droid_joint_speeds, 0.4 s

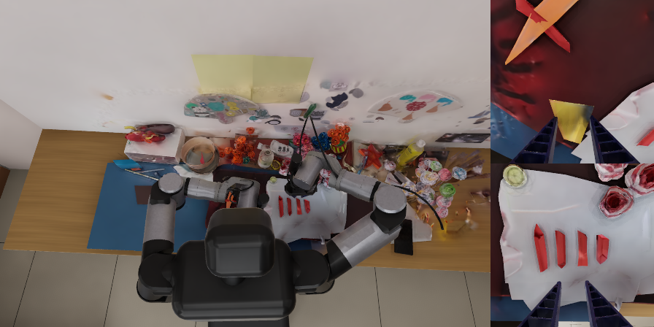R joints -90 -82 89 -120 -95 70 -33, 296 -257 135, 0 0 -100, 0 -100 0, 28. L joints -82 22 -77 -104 71 88 -45, 251 -44 71, 7 3 -100, 55 -83 1, 37. Camera 7 -46 1308, 35 1 -94, -3 -100 -2

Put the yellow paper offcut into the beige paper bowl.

[0.00, 0.00, 0.00, 0.00, 0.00, 0.00, 0.00, 0.74, 0.00, 0.21, 0.04, -0.05, 0.01, -0.03, 0.19, 0.70]
